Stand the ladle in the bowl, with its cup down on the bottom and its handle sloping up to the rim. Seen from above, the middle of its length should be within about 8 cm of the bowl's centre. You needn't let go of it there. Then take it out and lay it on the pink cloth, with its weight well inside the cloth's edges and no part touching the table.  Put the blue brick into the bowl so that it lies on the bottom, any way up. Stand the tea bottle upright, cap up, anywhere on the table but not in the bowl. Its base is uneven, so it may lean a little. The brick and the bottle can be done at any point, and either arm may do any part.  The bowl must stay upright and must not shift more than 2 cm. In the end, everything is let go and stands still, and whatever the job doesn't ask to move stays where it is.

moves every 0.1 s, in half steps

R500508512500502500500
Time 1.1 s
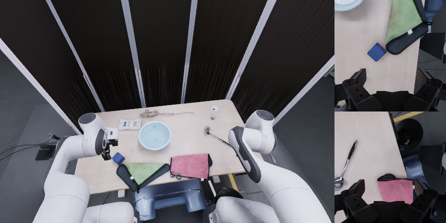C552 R605716347500600500482500402085e582631232 L418716344499600500518500402085e437631226

R500516524500506500500
R504540557500514500500
R503562587498522500500
R504588622498530502500
R505608646496536501500
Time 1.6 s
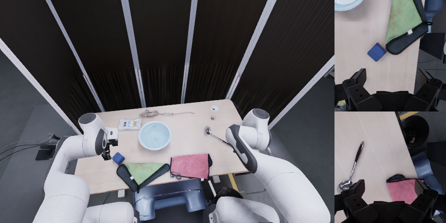C552 R606723358501600503473503404085e584628243 L418716344499600500518500402085e437631226

R506620663493538503500
R507626669492540503500
R509628675493540503500
R508626677493542503500
R508618665495538503500
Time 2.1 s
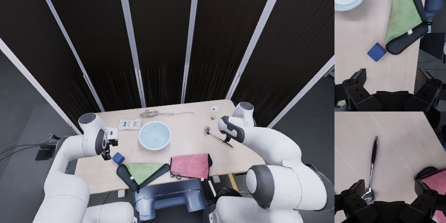C552 R607742385500600502451502413085e590625278 L418716344499600500518500402085e437631226

R510608653496536501500
R510584621496526499500
R509564592498520500500
R505538559498512498500
R503520535500508498500
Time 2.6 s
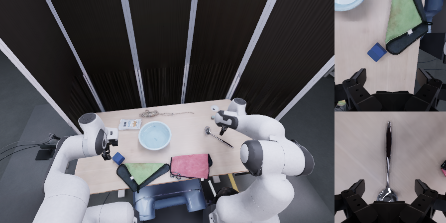C552 R608755402499600500440499420085e595631301 L418716344499600500518500402085e437631226

R501510520
R498506512
R499506508
R499508506
R499508506
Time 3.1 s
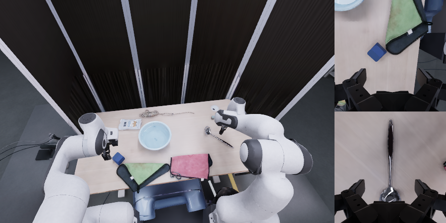C552 R608755403499600500439500421085e595632302 L418716344499600500518500402085e437631226

R499508504
R501506504
R502504502
hold
hold
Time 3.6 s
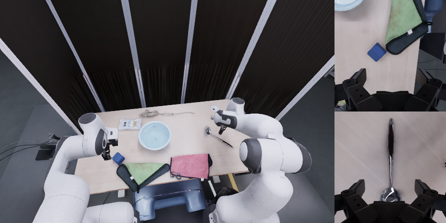C552 R608756404500600500438500421085e595633303 L418716344499600500518500402085e437631226

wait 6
R503510496500500500494
R505522493500500500494
R512556488500500500480
R519588481500500500484
R524618473498500500471
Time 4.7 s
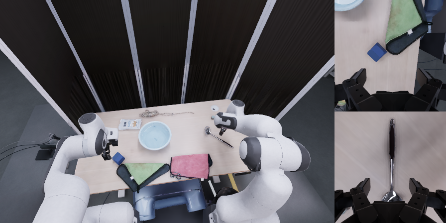C552 R609763403500600501438501422065e596634306 L418716344499600500518500402085e437631226

R526634472498500500480
R524626475498500500479
R521612483500498500485
R514584490500498500494
R511560496
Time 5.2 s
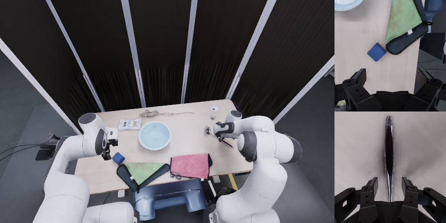C552 R612784399500600500437500423042e600641316 L418716344499600500518500402085e437631226

R508536497
R508520499
R510508501
R510504501
R510502501
R510502501
R510504501
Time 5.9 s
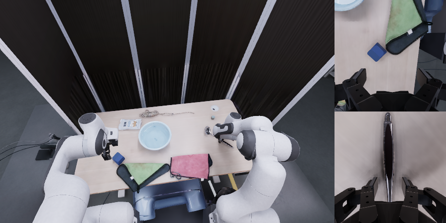C552 R612787399499600500437500423042e600643318 L418716344499600500518500402085e437631226

R508504501
R504504501
hold
hold
R496500501
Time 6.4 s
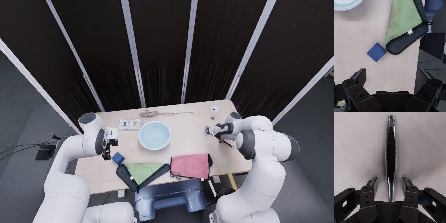C552 R613787399500600500438500422042e600643318 L418716344499600500518500402085e437631226

hold
hold
hold
hold
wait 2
R498500500500500500460
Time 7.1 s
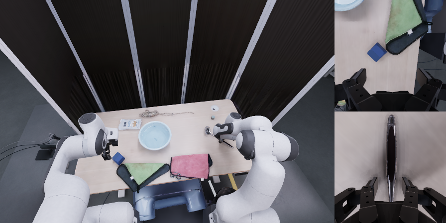C552 R613787399500600500438500421040e600643318 L418716344499600500518500402085e437631226

R498498500500500500460
R498498500500500500461
R498498500500500500470
R500498500500500500479
R498500498500500500485
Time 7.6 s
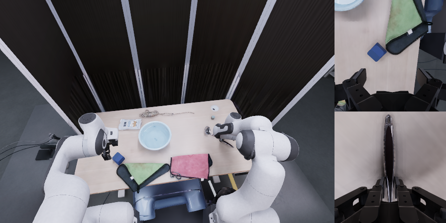C552 R613787400500600500438500421015e600643318 L418716344499600500518500402085e437631226

R500490498500500500485
R500480498500500500485
R500456498
R500430498
R499408496
R498394490
R496406487
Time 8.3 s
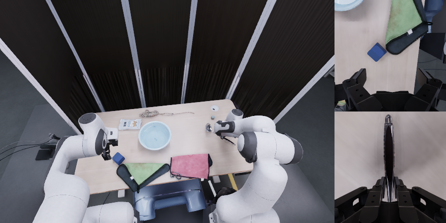C552 R614777401501600502438502421015e599640314 L418716344499600500518500402085e437631226

R494424483
R493452481
R491474478495500503490
R491488478495500503490
R491492478495500503490
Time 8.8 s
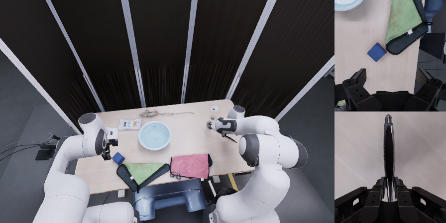C552 R614771402502600502438503422015e598636309 L418716344499600500518500402085e437631226

R493492481495500503490
R492490483
R494488485
R496488489
R497492493
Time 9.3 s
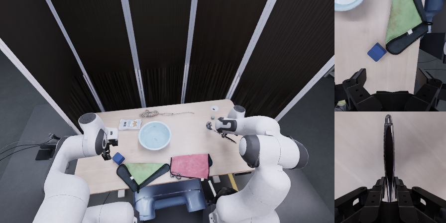C552 R613770400500600500438500422015e597636308 L418716344499600500518500402085e437631226

R499496496
hold
R502504500
R504504501
R504502503
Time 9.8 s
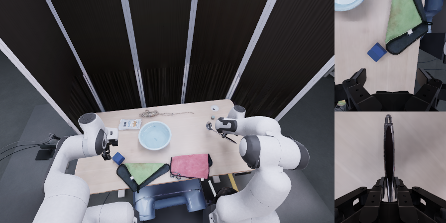C552 R613769399500600500438500421015e597635307 L418716344499600500518500402085e437631226

R504502503
R501502504
R499502504
R499502504
R499502504
R501502504
R501502504
R487498504498496500490
R473496506498494498490
R436486509497484495490
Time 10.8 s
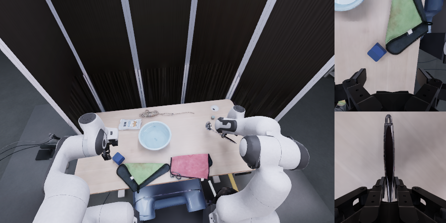C552 R611769399500600500439500421015e597635307 L418716344499600500518500402085e437631226

R405476510495474491490
R367462513492464487490
R342450513492458483490
R330444513493456481490
R330440513495456479490
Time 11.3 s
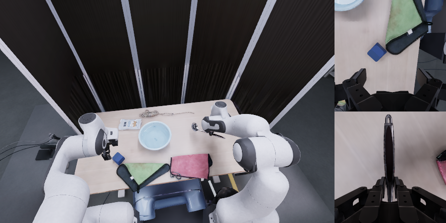C552 R584764402505600497462499408015e589634307 L418716344499600500518500402085e437631226

R336442514495456477490
R342446515496458475490
R343450519496458471490
R343454523499458467490
R338460529499458464490
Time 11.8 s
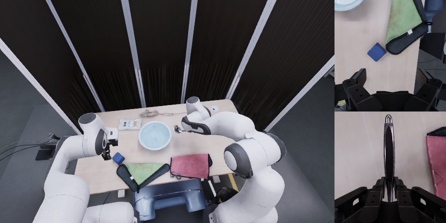C552 R551753402519598497492499400015e579635307 L418716344499600500518500402085e437631226

R336466532502458460490
R333470538504458458490
R332472542506458456490
R332476544510460457490
R333480546512460457490
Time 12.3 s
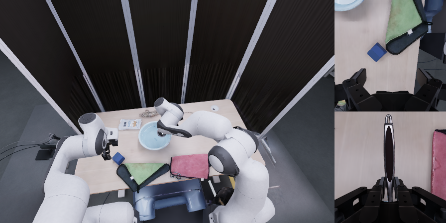C552 R519745404541591508523499403015e564643313 L418716344499600500518500402085e437631226

R352504543513468464490
R369528537513472470490
R406568533511484477490
R435596529508490485490
R460606524508498489490
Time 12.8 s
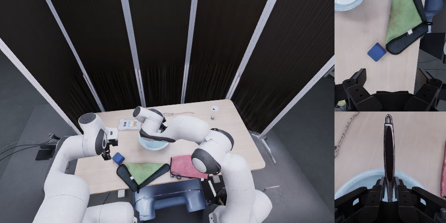C552 R498753405550585518538497408015e550656318 L418716344499600500518500402085e437631226

R472606522509502491490
R476586523511502494490
R476568523512500498490
R476546523512500498490
R480530523514500498490
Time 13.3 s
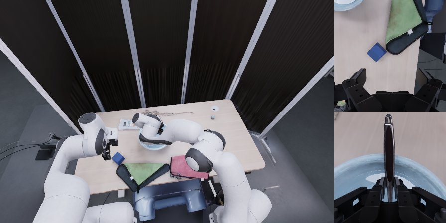C552 R496768405552584516537495407015e545665322 L418716344499600500518500402085e437631226

R485518522514500498490
R487512522514500498490
R487508520512498500490
R489506521512498500490
R489504521512498498490
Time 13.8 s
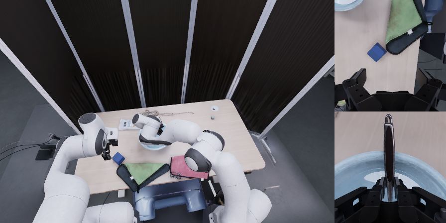C552 R495770405552584517537495407015e545666323 L418716344499600500518500402085e437631226

R491504521512498498490
R491504519512498498490
R490506515510500499490
R493504509506500499490
R495504505
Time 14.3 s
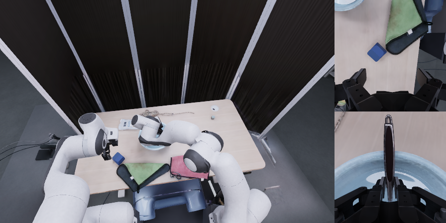C552 R494770407553582521538499407015e544667322 L418716344499600500518500402085e437631226

R497504504
hold
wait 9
R504488499499500504490
R506476499497500506490
R510442501494500513490
